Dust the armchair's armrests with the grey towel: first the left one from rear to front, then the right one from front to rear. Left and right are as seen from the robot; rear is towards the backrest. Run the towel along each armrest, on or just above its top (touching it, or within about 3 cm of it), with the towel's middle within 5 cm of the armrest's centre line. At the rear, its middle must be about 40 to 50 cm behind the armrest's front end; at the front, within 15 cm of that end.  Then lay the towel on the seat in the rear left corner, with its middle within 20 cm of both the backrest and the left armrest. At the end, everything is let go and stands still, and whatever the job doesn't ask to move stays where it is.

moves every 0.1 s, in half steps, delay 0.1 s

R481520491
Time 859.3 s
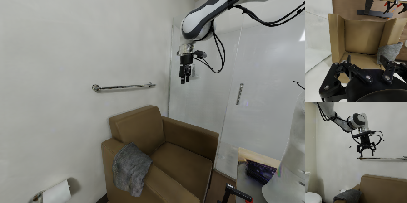C512 R554506413509599512442514419088e614431305

R460542482498502502500
R442558478
R433570475497506504500
R429572472497508504500
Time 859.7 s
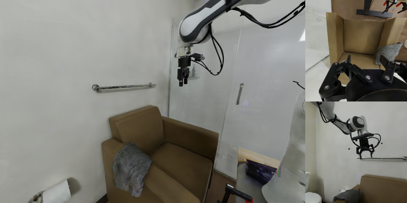C512 R549511411509599511443514419088e613431306

R431570472497508506500
R431568472497508506500
R431568472497508506500
R433566473497508506500
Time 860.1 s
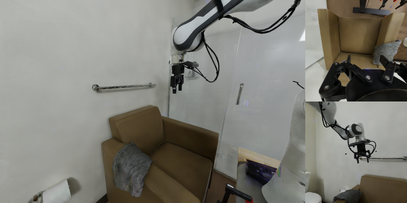C512 R538523406508599509441512420088e608431309

R431566472497506506500
R431568472497506506500
R431566474497508506500
R431568474497508506500
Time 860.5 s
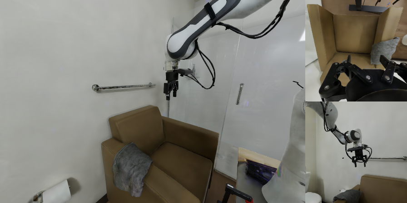C512 R530532402507599508440511421088e604432312

R431568474495508505500
R431568472495508503500
R431568472495508503500
R429568474497508504500
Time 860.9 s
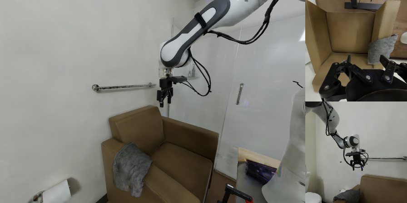C512 R521542398506600506438509422088e597433316

R427564476497508506500
R426564478497508506500
R424564477495508505500
R424564479495508505500
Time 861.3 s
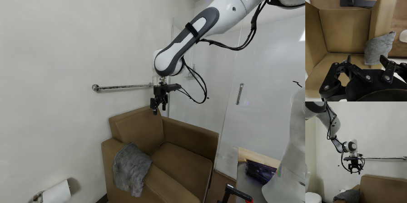C512 R510554393504600505436507423088e590435320

R422564481495508503500
R422566481495508503500
R420566481495508503500
R420566481495508505500
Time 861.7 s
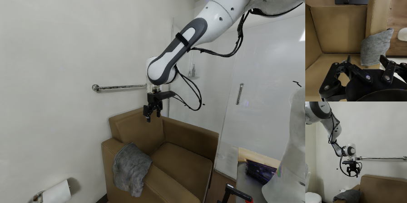C512 R501564389503600503435505424088e582439324

R418568479495508505500
R420566481495508505500
R422568481495508503500
R422570481495508503500
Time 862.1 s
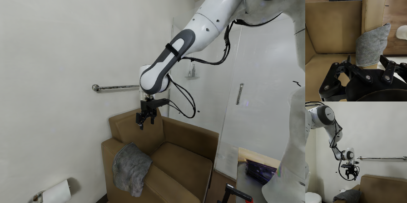C512 R492574385502600502434503425088e574444328

R424572481495508503500
R428576482497508504500
R431580485497508504500
R435576487497506504500
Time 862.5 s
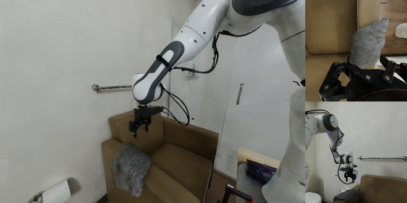C512 R483585381501600501432502426088e566450331

R448558493497506504500
R456550496498506502500
R462542497
R464538497
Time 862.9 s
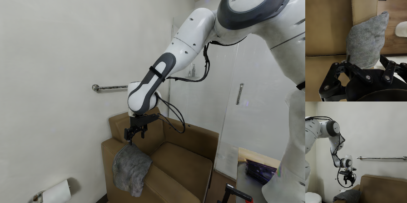C512 R479593380501600501432501427088e560456333

R468534496
R472530498
R474524498
R476520499
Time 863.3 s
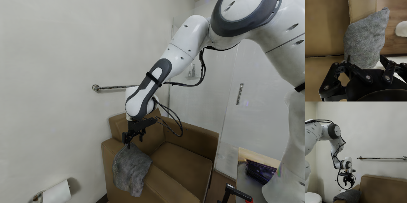C512 R476598379501600500432501427088e557459334

R478520499
R478520499
R480518499
R482512502
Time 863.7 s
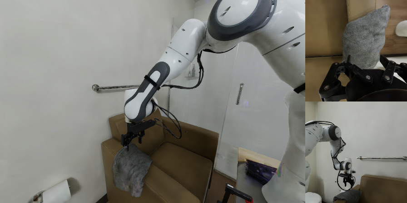C512 R475601378501600500432501427088e555461335

R484508502
R486504502
R486502502
R488500502
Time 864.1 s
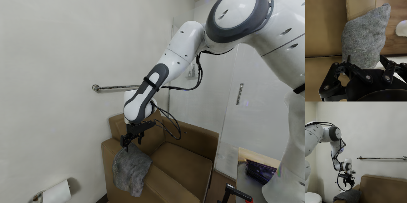C512 R474602378501600500432501427088e554462335

R488500500
R490502501
R492502499
R496502499
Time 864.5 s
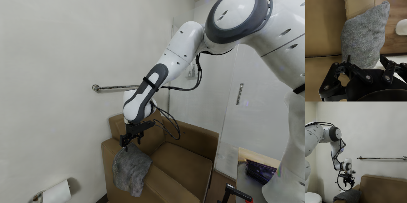C512 R473602379501600500431501428088e554463335

hold
hold
hold
hold
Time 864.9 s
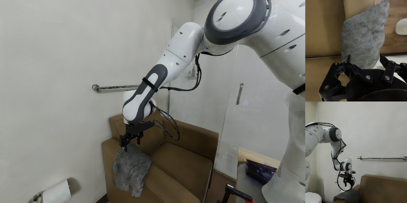C512 R472602379500600500430500428088e554464335

R502522500
R500542502
R500554502
R497548504
R495544505
R495534505
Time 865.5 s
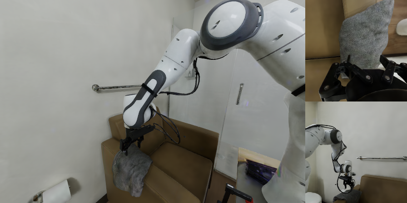C512 R473610378501600500430500429088e551467337

R495528505
R495522505
R495520503
R495518503
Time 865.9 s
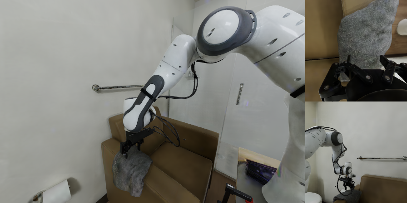C512 R473613379501600500430500429088e550470338

R497520504
R497518504
R497514504
R497510504
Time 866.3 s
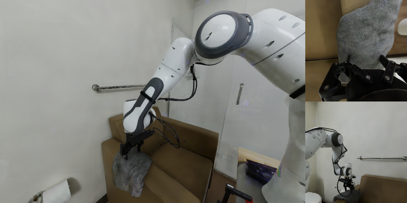C512 R473616379501600499430500429088e549471338

R497504504502498502460
R497502504502498502460
R498502502500498502460
R501508496500498500460
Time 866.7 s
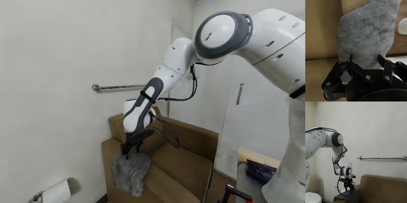C512 R472615380500600500430500429074e549471338

R503514492500498500460
R503514492500498500460
R503514492500498500460
R503514494500498500460
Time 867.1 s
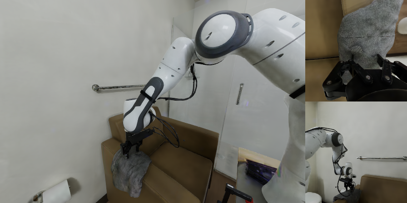C512 R472615380500600500430500429069e549471338

R503514494
R503514494
R503514494
R503514494
R503514494
R503514494
R503514494
R503514494
R503514494
R499482496500500500490
R494448497500504500490
R486432502500512500490
R479420507500520500490
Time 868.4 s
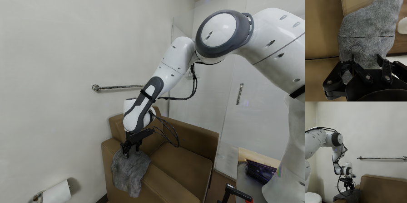C512 R472613380500600500429500429068e550471338

R469428518498530500490
R464444525498538498490
R461460533501542496490
R460472539501544496490
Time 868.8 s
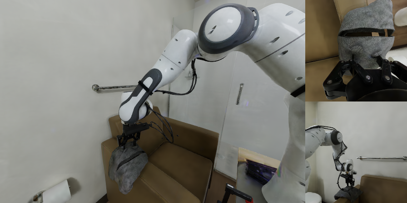C512 R465603383498600499418498443067e550469337

R465484538501538496490
R469492534501532496490
R489500519501516496490
R508504503501502494490
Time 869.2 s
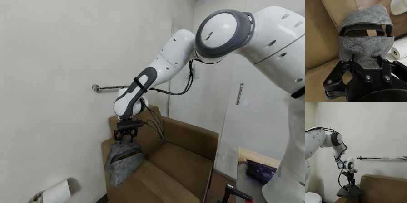C512 R461601387498600499410498457067e549471337

R531510482503484496490
R551516465503468496490
R572522449503456496490
R585522439503450496490
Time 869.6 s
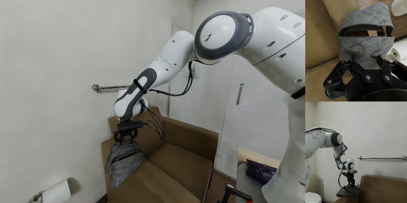C512 R462603386498600499412498452067e549471337

R599520429501454496490
R612524422501460494490
R616526419499468494490
R619522413499476494490
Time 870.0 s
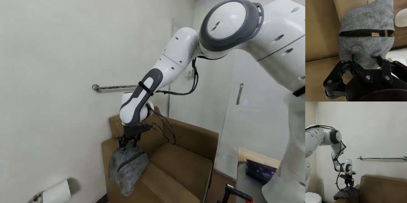C512 R471607378498600500424499434067e551466335

R615512413499480496490
R606498422500484498490
R606488418500488498490
R606484416500490498490
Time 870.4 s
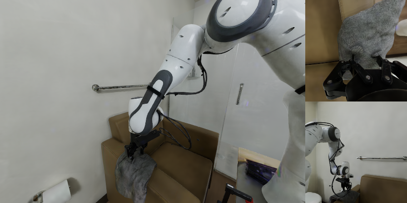C512 R483611369499600500428499430067e554461332

R604482415500492498490
R604482415500494498490
R602480417
R600480419
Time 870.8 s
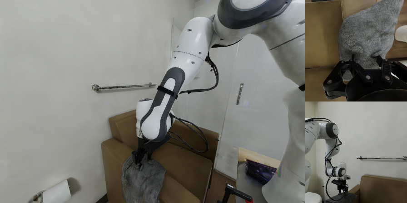C512 R493611360500600500430499429066e558456330

R600480419
R600478419
R598478421
R591478426
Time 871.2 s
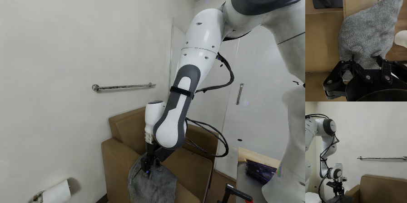C512 R506612349500600500431500428066e562451326

R582478433
R572478443
R554478459
R545478464
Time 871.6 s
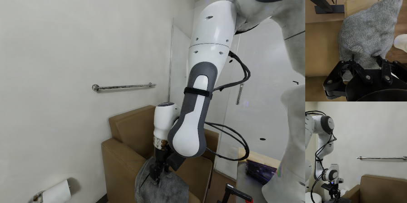C512 R515612342501600499431500428066e564448323

R539478469
R536478471
R536480475
R534480476
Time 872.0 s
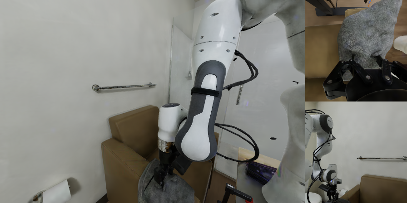C512 R519611339501600499431500428066e566447321

R532480476
R529480478
R529480478
R525480481
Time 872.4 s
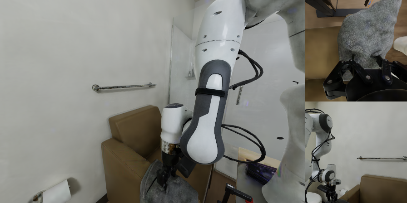C512 R521611337501600499431500428066e566447321

R520480485
R516480488
R514480490
R513482492
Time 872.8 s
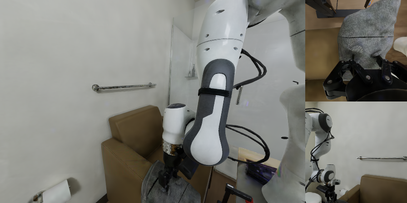C512 R522611336501600499431500428066e567446320

R509486493
R505492497
hold
hold
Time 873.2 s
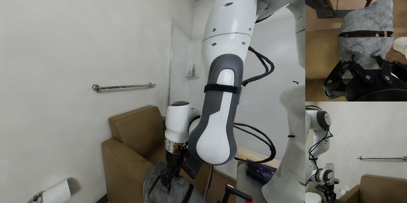C512 R524608335500600500431500428066e570444318

R498504502
R498504502
R498504502
R498504502
R498504502
R498504502
R498504502
R498504502
R495460503
R493416505
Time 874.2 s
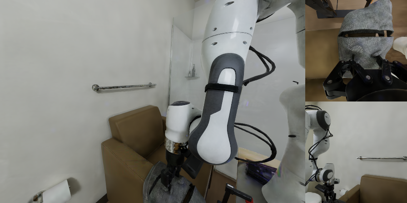C512 R524608335500600500431500428066e571443318

R491374507
R493342509
R505328519
R522328527
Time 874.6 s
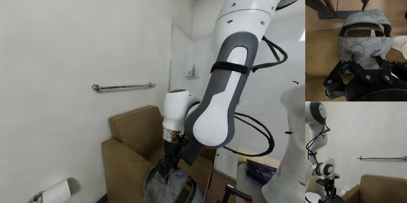C512 R520592336500600500429500429066e585436312

R546364545
R567398558
R578430563
R584458568
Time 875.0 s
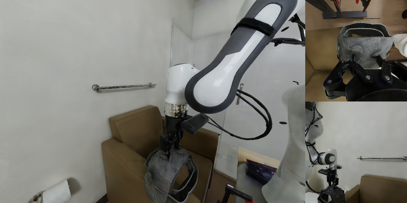C512 R523576342499600500429500429066e602432306

R585476570
R585484572500494498490
R587488575500494498490
R586488576503492496490
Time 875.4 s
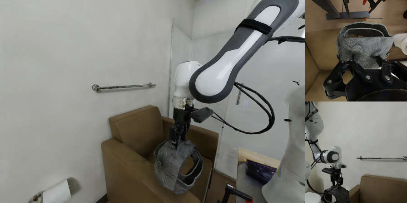C512 R533573352499600499429498430066e609431304

R584488576503492496490
R584488576503492496490
R585488574500494498490
R585488574500494498490
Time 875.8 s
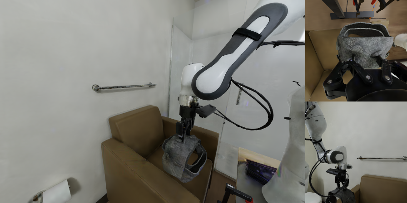C512 R543572363499600499429499430066e612431305

R585488574500494498490
R585488574503492496490
R583488572503492496490
R581488574501492496490
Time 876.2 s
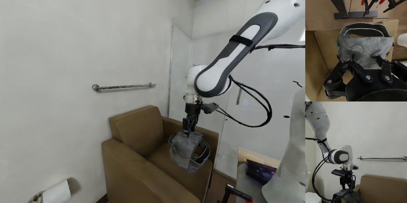C512 R554572373499600499429499430066e614431306

R580488578501492496490
R580488582501494496490
R579492584501494496490
R581494584501494494490
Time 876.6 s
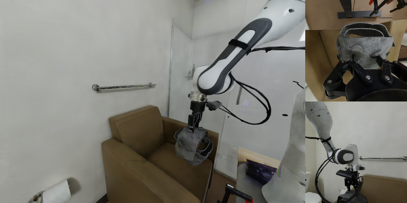C512 R564571383497600500429498430066e615431307

R581496584499492494490
R581498584499492494490
R583498586499492494490
R581498584499494494490
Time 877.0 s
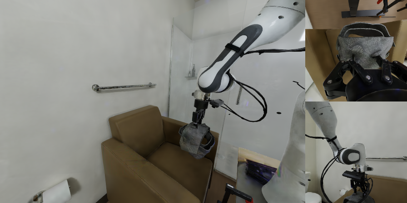C512 R573570394497600501429498430066e614431310

R581498584497494494490
R581500584497494494490
R580500582497494495490
R580500582497496495490
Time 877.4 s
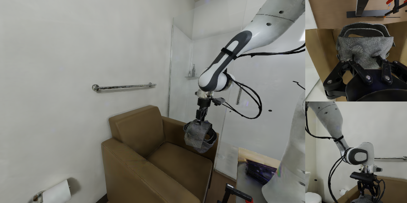C512 R585570407498600502429500429066e612432316

R580500582497496495490
R578500581497496495490
R577500583497494495490
R579500584495494495490
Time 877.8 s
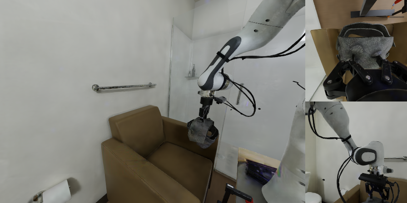C512 R594569416498600502429500429066e609433322

R579500584495494495490
R581500584496496497490
R581500584496496497490
R582500582496496497490
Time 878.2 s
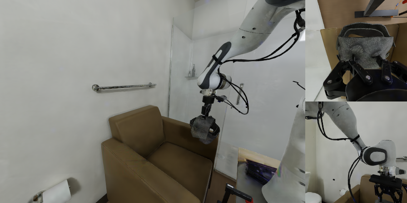C512 R604569428498600502429500429066e604435331

R581500584497494495490
R581500584497494495490
R581500584496494497490
R581500584494496497490
